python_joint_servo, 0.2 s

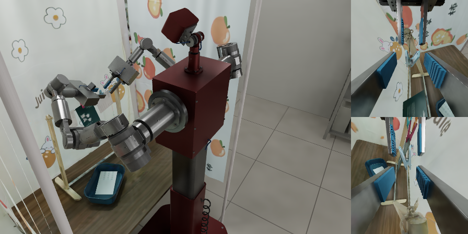R joints 161 -103 72 62 47 -89 125, 531 -51 468, 27 72 -64, 94 -6 34, 35. L joints -142 -94 120 -66 -69 71 72, 538 7 468, 12 -88 -46, -94 6 -34, 46. Camera -437 756 1142, 46 -68 -58, -83 -56 0
right.servo_j([2.817, -1.790, 1.263, 1.084, 0.823, -1.561, 2.190])
right.gripper.move(0.035)
left.servo_j([-2.480, -1.640, 2.087, -1.144, -1.213, 1.232, 1.259])
left.gripper.move(0.046)

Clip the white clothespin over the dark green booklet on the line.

right.servo_j([2.814, -1.787, 1.267, 1.119, 0.822, -1.581, 2.211])
right.gripper.move(0.036)
left.servo_j([-2.478, -1.623, 2.094, -1.206, -1.209, 1.251, 1.210])
